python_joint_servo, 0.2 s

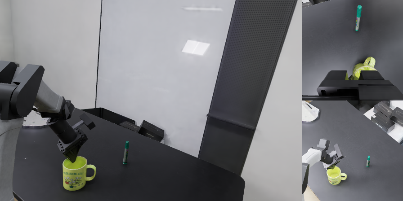R joints 32 106 69 -33 25 51, 345 166 83, 48 -19 -85, -39 -92 -1, 5. Camera -99 -365 559, 86 43 -28, 48 -87 14
arm.servo_j([0.556, 1.848, 1.206, -0.582, 0.435, 0.883])
arm.gripper.move(0.005)

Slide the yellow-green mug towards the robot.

arm.servo_j([0.565, 1.838, 1.198, -0.570, 0.474, 0.897])
arm.gripper.move(0.000)
